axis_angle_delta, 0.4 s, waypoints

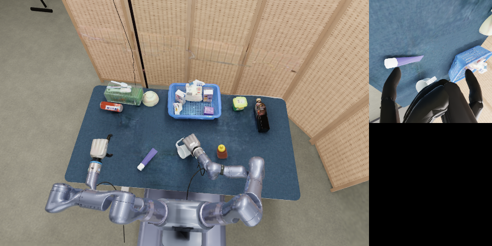R 396 -12 73, -16 27 -95, 81 59 4, 67, tips -35 87 123, -50 141 136, -46 76 90, -56 72 72, -63 75 51. L 348 431 176, 41 -54 -73, 89 4 46, 96, tips 30 74 132, 43 155 135, 39 78 82, 46 79 64, 56 80 46. Camera -110 17 1359, 47 1 -88, 4 -100 2

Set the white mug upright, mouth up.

right position: 0.2 0.9 0.3; rotation: 0.87 0.44 -0.23 18.0; gripper: 2.3
